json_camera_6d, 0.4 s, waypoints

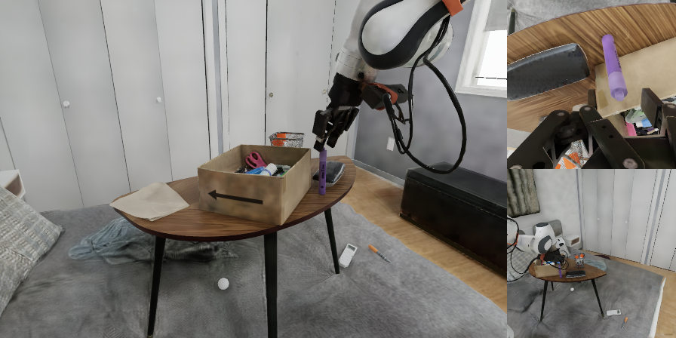R 172 -58 729, -22 81 55, -74 23 -64, 48. Camera 304, -3 -95 -31
{"arm": {"position": [0.172, -0.058, 0.729], "rotation": [0.640, 0.546, -0.541, -0.735, 0.231, -0.637], "gripper": 0.048}}

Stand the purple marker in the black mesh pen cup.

{"arm": {"position": [0.169, -0.045, 0.736], "rotation": [0.642, 0.549, -0.535, -0.733, 0.235, -0.638], "gripper": 0.049}}
